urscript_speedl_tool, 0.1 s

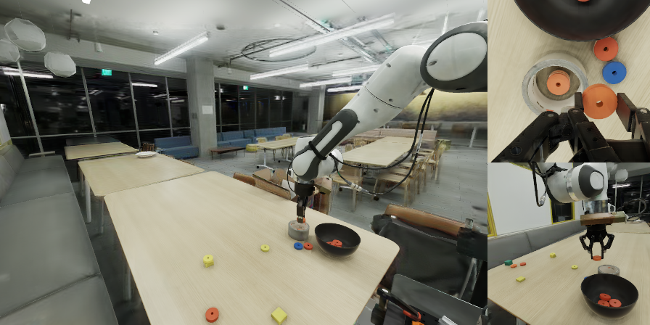R 238 430 746, 1 100 4, -42 4 -91, 36. Camera 547, 0 24 97, 100 1 0

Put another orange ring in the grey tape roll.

speedl(in_tool([-0.029, -0.100, 0.090, 0.00, 0.01, 0.37]), a=5)
rq_move(254)
